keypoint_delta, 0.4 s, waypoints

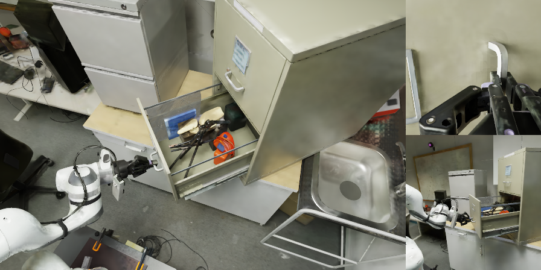R -212 880 445, 86 35 37, -32 94 -14, 12. Camera 1099, -1 83 56, 100 1 0

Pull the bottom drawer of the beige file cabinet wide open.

R406504458495510503503487506
